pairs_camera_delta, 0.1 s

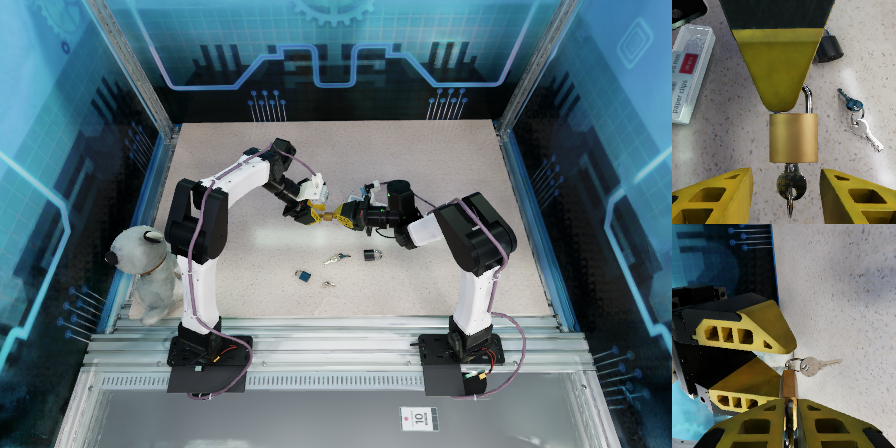R 4 -23 993, -95 -5 31, 23 56 80, 3. L -47 -28 1004, 70 50 52, -21 83 -52, 34. Camera 946, -1 -51 -86

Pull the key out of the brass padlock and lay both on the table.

R: position x=+0 y=+0 z=+0 rotation rx=+0.0 ry=-0.1 rz=-0.1 grip=-3 | L: position x=+0 y=-2 z=-3 rotation rx=+0.1 ry=+0.1 rz=+0.2 grip=-1
